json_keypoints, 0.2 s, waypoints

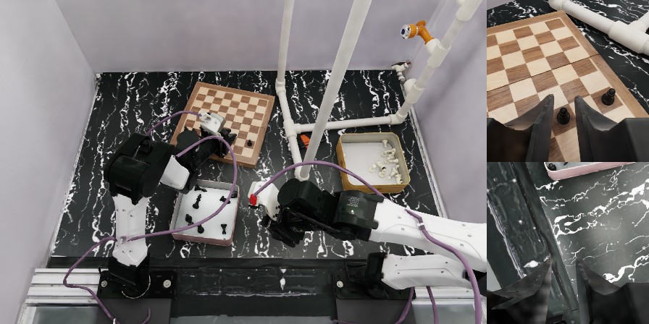R 97 -48 167, 21 59 -78, 94 -34 0, 25. L 442 72 70, 77 -63 -9, -64 -77 1, 21. Camera -188 22 969, 51 1 -86, 1 -100 -1
{"right": {"points": [71.5, -119.8, 260.2, 75.9, -40.8, 167.1, 118.5, -56.1, 167.2]}, "left": {"points": [349.7, 148.2, 80.9, 428.8, 56.2, 70.5, 454.9, 87.8, 70.1]}}

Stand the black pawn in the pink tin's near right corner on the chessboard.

{"right": {"points": [71.8, -119.9, 260.3, 76.4, -41.1, 167.2, 118.4, -56.1, 167.2]}, "left": {"points": [314.0, 147.5, 136.7, 393.9, 59.3, 111.1, 418.7, 92.2, 108.5]}}
